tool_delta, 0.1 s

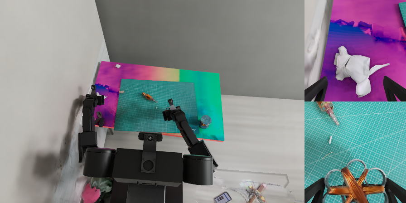R 145 1165 607, -25 77 59, 92 1 38, 84. L -369 1160 715, 3 71 70, 100 0 -5, 78. Camera 1228, 2 86 51, 100 -2 0

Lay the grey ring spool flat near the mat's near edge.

R485512496497500502494 L500500500500500500502
